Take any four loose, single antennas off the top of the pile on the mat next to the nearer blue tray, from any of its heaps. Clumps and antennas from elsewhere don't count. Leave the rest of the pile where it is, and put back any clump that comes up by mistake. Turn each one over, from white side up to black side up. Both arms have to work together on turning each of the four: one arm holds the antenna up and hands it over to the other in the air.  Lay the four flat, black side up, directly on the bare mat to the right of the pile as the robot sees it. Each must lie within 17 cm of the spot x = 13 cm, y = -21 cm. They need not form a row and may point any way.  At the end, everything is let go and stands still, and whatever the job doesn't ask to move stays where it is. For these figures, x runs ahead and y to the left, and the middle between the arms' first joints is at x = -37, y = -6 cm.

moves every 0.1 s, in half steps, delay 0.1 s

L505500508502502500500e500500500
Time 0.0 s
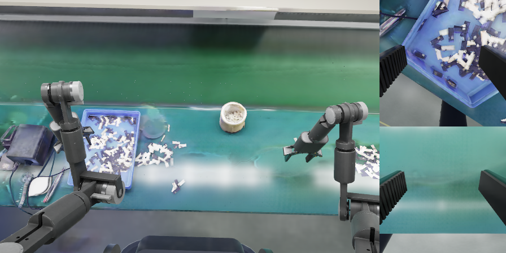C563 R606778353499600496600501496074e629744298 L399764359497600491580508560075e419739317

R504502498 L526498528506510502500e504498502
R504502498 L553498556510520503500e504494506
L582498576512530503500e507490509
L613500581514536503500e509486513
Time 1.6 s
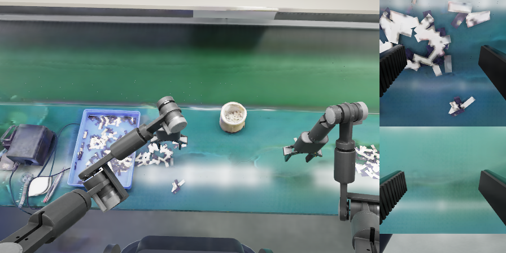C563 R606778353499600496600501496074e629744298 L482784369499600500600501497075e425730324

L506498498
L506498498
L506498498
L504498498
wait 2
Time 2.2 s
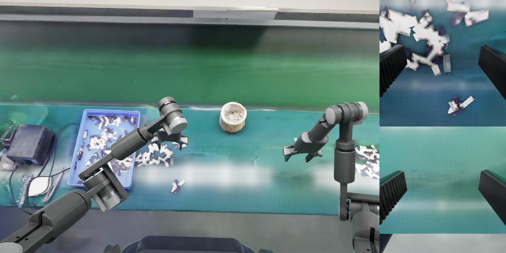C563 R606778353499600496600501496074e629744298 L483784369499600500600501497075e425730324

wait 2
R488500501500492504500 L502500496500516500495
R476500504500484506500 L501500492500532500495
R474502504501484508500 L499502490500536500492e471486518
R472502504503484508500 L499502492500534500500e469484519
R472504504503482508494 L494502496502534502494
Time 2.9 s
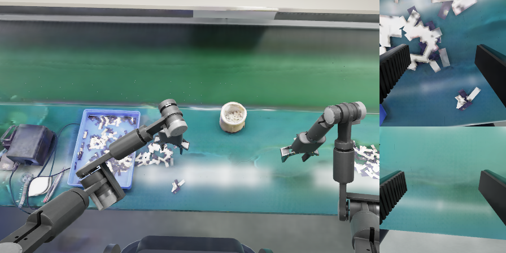C563 R602779353495600496600505506074e629744298 L485784367500600499597500475068e423729326

R474504504501482508494e508494501 L497502492500536500500
R474504504501482508493e510494501 L499504490500536500493
R476504504502482506500 L497504492500534500500
R474504504502484506500 L499504492500534500493
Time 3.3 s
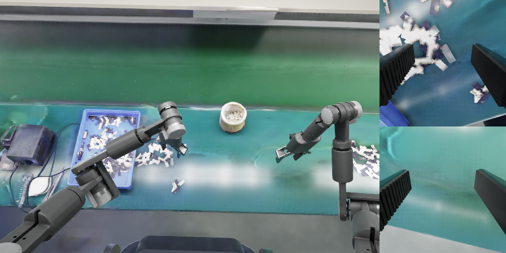C563 R596780354490599497597511520066e629744298 L484784365500600499587500450061e419727327

R474506504503484508500 L499504492500534502500
R474506504503482508494 L499506492500536502493
R474506502503482508494 L499504492502536500500
R472506504503482508494 L497504492502534500493e498510494
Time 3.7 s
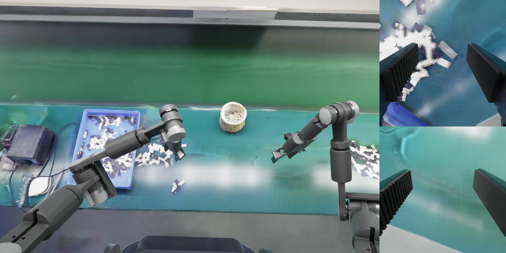C563 R591780356485599498593515532062e629744298 L485785363499600499570500429052e418726328

R472506504505482508500e510496499 L499506492500534500500e501514492
R472504504505484508500e512496497 L503510488498534500493
R478506502502484506500 L501508490500536500500
R476506502504482506494 L500508494500536500500
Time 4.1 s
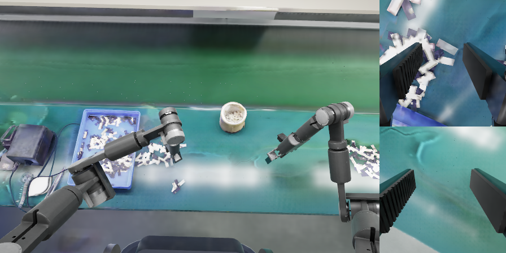C563 R585782356480598498587519545059e629744298 L485786361500600500549500413044e417728328

R476504504504484506494 L498508496500534500500e503512492
R484504501502490504500 L498504498500518500500e511518487
R484504501502492504500 L501508492498516500500
R482502503502488506500 L504506494500524500500
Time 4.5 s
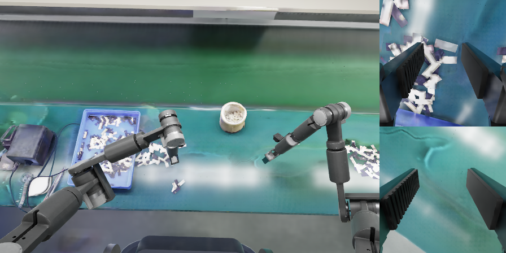C563 R581782357477597499582520553052e629744298 L484788361499600500530500405042e417729327

R484502503502490506500 L500506498500522500500
R484502501502492504500 L500506498500520500500e505512492
R484502501502490504500e510496499 L498506498500520500500e509516487
R484502501502490504500e512494499 L502508494500518500500
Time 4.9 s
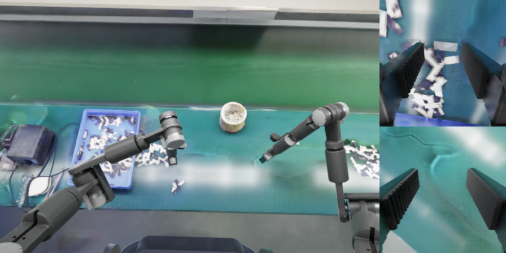C563 R578782358474596499578522559052e629744298 L484789361499600500515500401042e417729327

R492504501502492502500 L502506498500514500500
R490502503502494502500 L500506500500508500500
R490502501502494504500 L498506500
R490500501502494504500 L498506500e511516487
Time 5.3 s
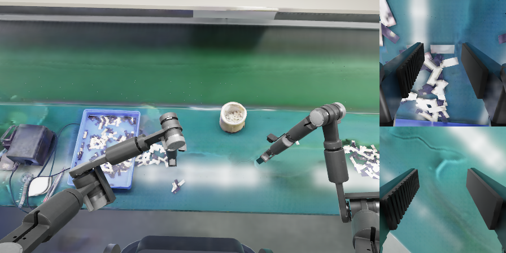C563 R575783358471596499573523565052e630744298 L485790360500600500505500400042e417731325

R492500501502494502500 L498506500e513518485
R492500501 L504508494
R494502500502496502500 L502506496
R494502500 L500504500
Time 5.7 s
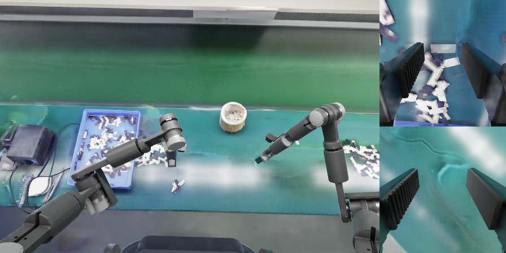C563 R574783359470595499570523568052e630744298 L485791360499600500505500400042e418733324

R496500500500496502500 L500504500
R494500500e510492501 L500504500
R494500502502498502500e512492501
R498500500502496500500 L500504500e507508491
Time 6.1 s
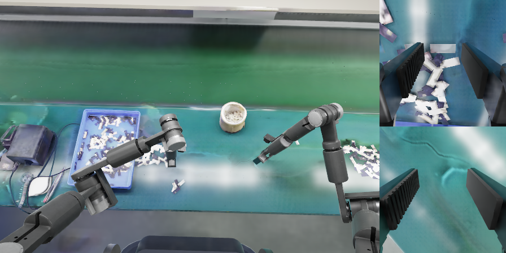C563 R572784358468595499568524569052e630744298 L484792360499600500505500400042e418733323

R498500500 L500504500e507510491
R494500500500496502500 L502504496
R494500500 L500504498
R496500500502498502500
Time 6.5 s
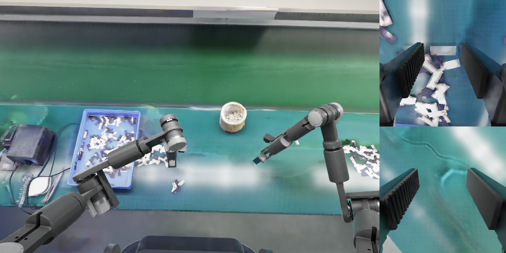C563 R571784359468595499566523571052e631743298 L485792360499600500505500400042e419734322

R494500500 L498502500
R494500500502496502500 L500504500
R494500500
hold
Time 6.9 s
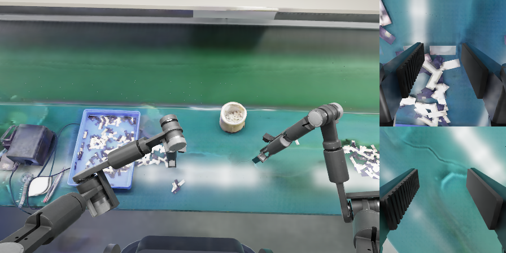C563 R570783359467594500565523573052e631743298 L485793360499600500505500400042e419735322

Re506494502
Re508494501
hold
hold
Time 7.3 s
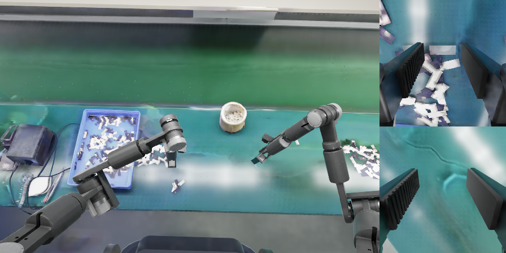C563 R570784359466594499564523573052e631743297 L485793360499600500505500400042e419735322

hold
R492500501502490504494 L498508500
R482500503507482507494 L496514500
R480500504509482507492 L496516500
R480500502509482507500 L498514500
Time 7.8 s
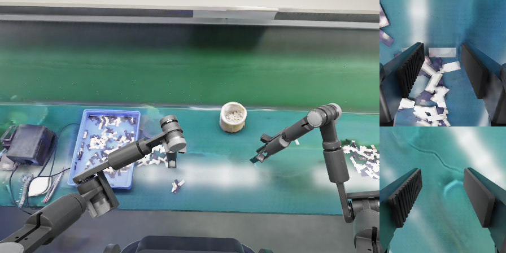C563 R567783360463593500557523579045e631743297 L485794360500600500505500400042e419735322

R480498504509482507493 L500510498500498500494
R480498504509482507495 L500506498500498500494
R480498502509480507493 L500502500498500500460
R480498502509480509500 L500500500500500500464
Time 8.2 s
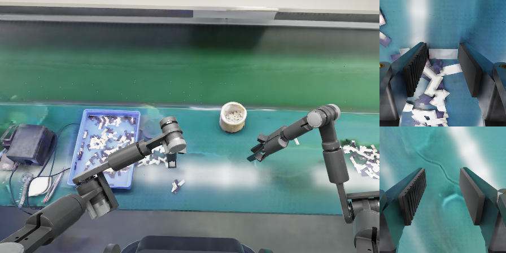C563 R563782361458591501544519588037e632743297 L485796360500600500505500400034e419736321

R480496504509482509493 L500500500500500500469e505506494
R480496502509484507500 L498502498500500500469
R480494502509484507493 L500502498500500500469
R482492501509486507500
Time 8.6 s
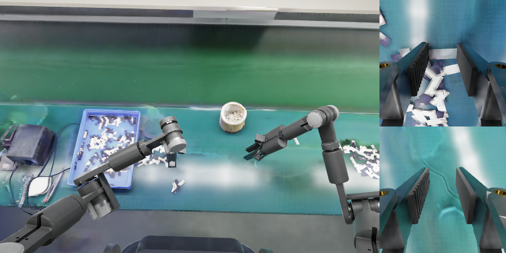C563 R559781361453588501530515594029e632743297 L485796360500600500505500400032e419737321

R486494503506490505500 L500500500
R486490503508486505500e508492503 L500494500
R480486502511482507500e510492503 L500488500
R482486503513484507500 L500480500
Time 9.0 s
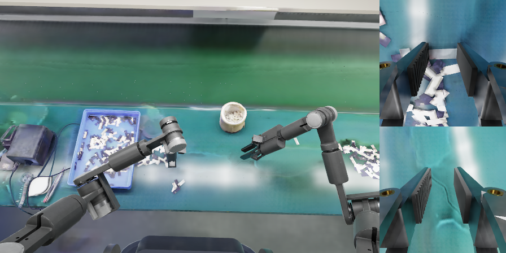C563 R555780361448585501519510598025e632743296 L485796359500600500505500400032e419736321

R482484505513484507500 L500476500
R482484501511482507500 L502472502
R480484504511484507500 L502472502
R488490503506492504500 L502482502
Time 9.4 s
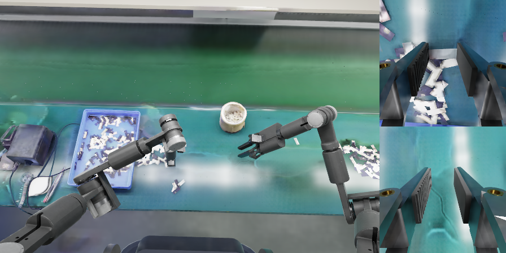C563 R552776362444583502506502600025e632743297 L484791359499600500505500400032e420735322

R496498500 L500494502
hold
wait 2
R488498499501500508500 L502492500499490490490
R478496500501500514500 L504488502498480480490
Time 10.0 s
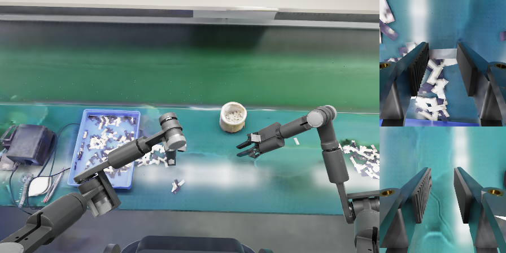C563 R550775363442581502504500600025e632743297 L485789360501600500506500400032e419735322

R476498500501500514500 L504488502496476478490
R474498500499500514500 L502488500496476478490
R472498500499500516500 L504488502496478478490e457514493
R474498500499500516500 L506490502494478478490e455512496
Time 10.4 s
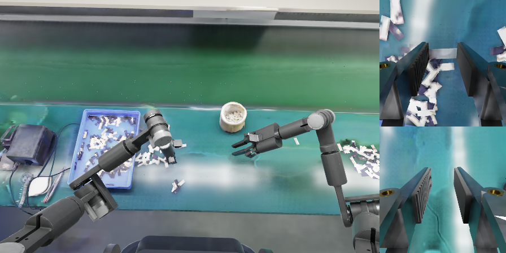C563 R545774363434575503503499600025e631746294 L486786360517599499523495403032e415740319

R474500500499500516500 L500488506494478480490
R472498500499500516500 L504488506492478479490
R474498500499500514500 L506490504490478479490
R474498500501500514500 L506490504490478479490e466518483
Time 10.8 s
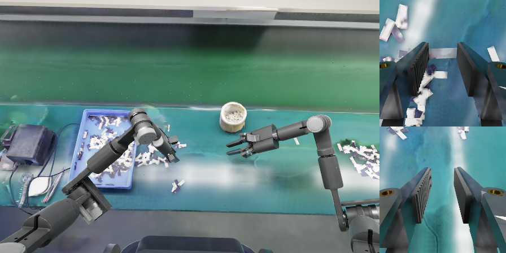C563 R539773363425567502503500600025e628749292 L488783360532595498537486408032e408743316

R472498502501500516500 L508490501490478477490e465518483
R472498500499500516500 L502490504490478479490
R474498500499502516500 L504490504488478479490
R474498500499502516500 L508490503488480479490
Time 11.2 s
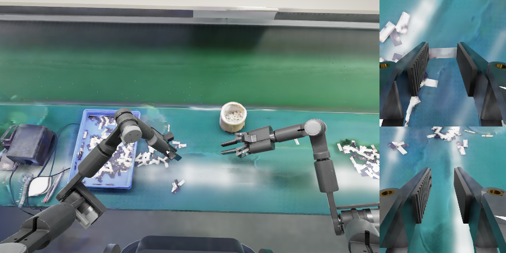C563 R534772364418558503503499600025e625752289 L490781361547588498548472417032e403747312

R474498500499500514500 L508490503486480479490
R472498500499500514500 L508490503484480479490e482518477
R472496500499500516500 L508490503484482479490e480516480
R472496500499500516500 L504492504484482479490
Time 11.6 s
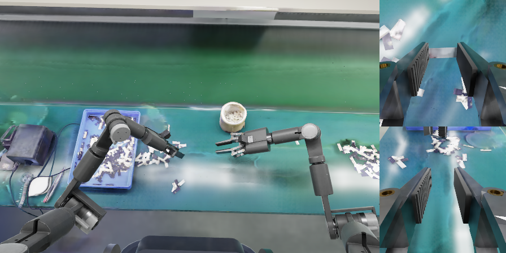C563 R528772364413549503503499600025e621755287 L493778362561579497553456428032e401751307

R472496500499500516500 L506490504484482479490
R474496500499500516500 L508490503482482479490
R474496500499500516500 L510490503482484477490
R474496502499500514500 L510490503482484477490
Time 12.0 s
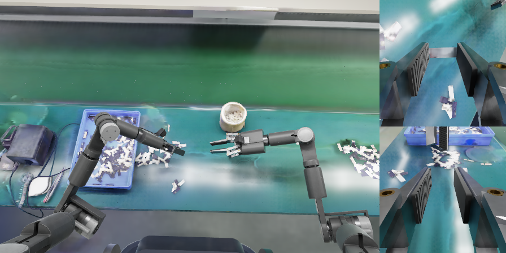C563 R523770364408538503503499600025e616758285 L494775363573568497554440441032e400755302

R472496502499500514500 L508490503480484480490e490512479
R472494500501500516500 L508490501480486480490e489510483
R474494500499500516500 L504494504480488480490
R474494500499500514500 L506492504478488480490
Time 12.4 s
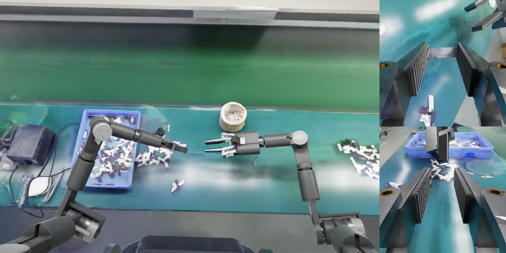C563 R517769365404528503503499600025e611759283 L497772363583555497548424456032e400758297

R484496501499500510500 L504496502487492489490
R486494501499500510500 L508492501489494489490
R484492501501502510500 L510486503485494485490e494502495
R484494501501502508500 L508488505485494487490e490502497
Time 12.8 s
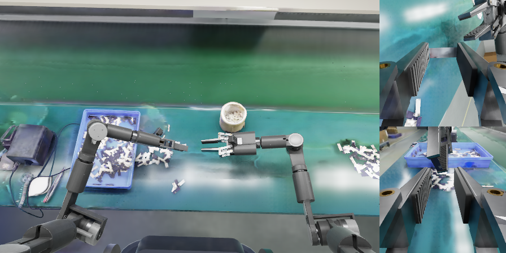C563 R514768365402520503503500600025e607760283 L498770364589545496542415468032e401760294

R482492499499500512500 L508488505485492485490
R480486500499500514500 L510482505480492480490
R478482500499500516500 L510480501476492480490
R478482502501500516500 L510478503476492480490
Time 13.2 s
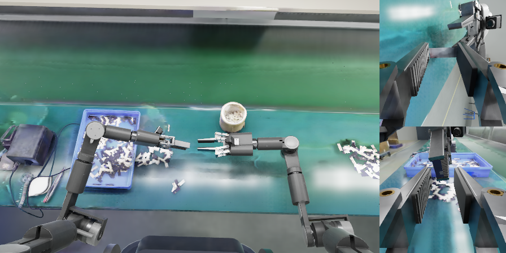C563 R510765365401511504504500600025e603761282 L500767365594533496532407482032e401760293

R478484502499500516500 L510476501476494478490e493504493
R478482500499500516500 L508476499476494478490e487504493
R486490501501500508500 L500492500487498489490
R496498500
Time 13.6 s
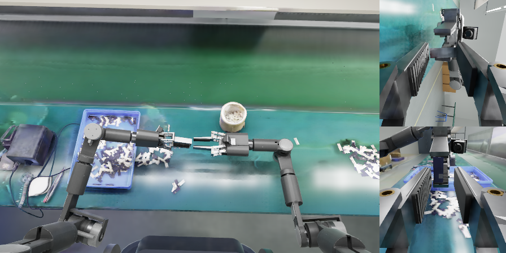C563 R506762366400500504504500600025e598762282 L503761365598518496518402498032e401761291

hold
hold
hold
R490500495
R477500490 L500498500
